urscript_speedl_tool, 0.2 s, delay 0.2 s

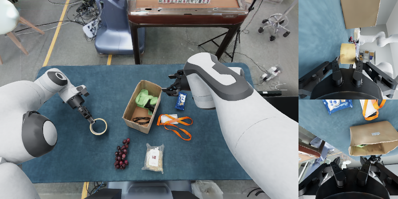R 88 650 358, -63 70 34, -47 0 -88, 70. L -308 809 214, 62 38 -69, 25 -93 -29, 49. Camera 880, 0 92 39, 100 0 0

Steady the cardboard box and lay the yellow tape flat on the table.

speedl(in_tool([0.000, -0.001, 0.001, 0.00, 0.00, 0.00]), a=5) # right
rq_move(44) # right
speedl(in_tool([-0.002, -0.030, 0.013, 0.00, 0.00, 0.00]), a=5) # left
rq_move(229) # left
